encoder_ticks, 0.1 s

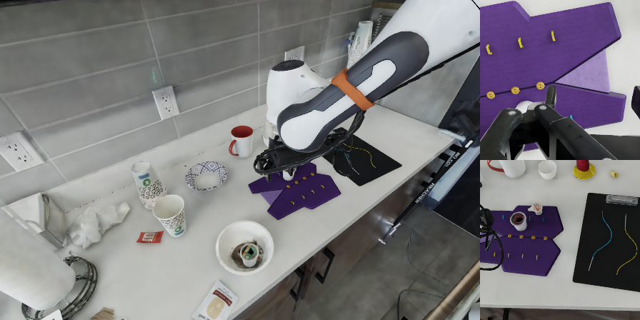R joints 9 18 7 -123 -7 142 35, 553 158 114, 2 -2 -100, 24 97 -1, 70. Camera 159 500 631, 67 -35 -65, -51 -86 -6
2149,2250,2132,650,1967,3665,2443,70

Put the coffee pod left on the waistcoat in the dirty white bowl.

2111,2272,2129,689,1992,3636,2370,70
